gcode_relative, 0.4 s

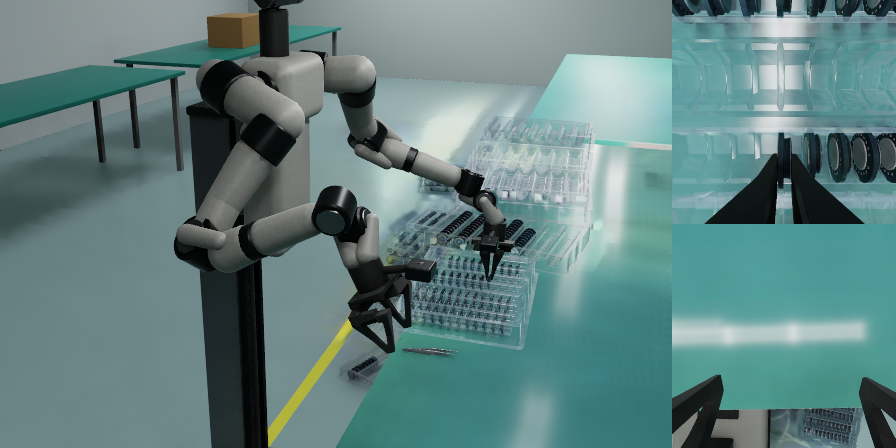R 411 -331 229, 46 1 -89, 1 -100 0, 89. L 430 380 46, 2 -25 -97, -100 -6 0, 9. Base. Camera 745 -1402 830, -36 87 -34, 92 38 0

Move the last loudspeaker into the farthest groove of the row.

T1 G91 G1 X0.0 Y0.0 Z0.0 A0.0 B0.0 C0.0 S89.6
T2 G91 G1 X2.2 Y0.2 Z-5.4 A-0.3 B0.5 C-0.5 S2.8
M100 (base) 0.0 0.0 0.1
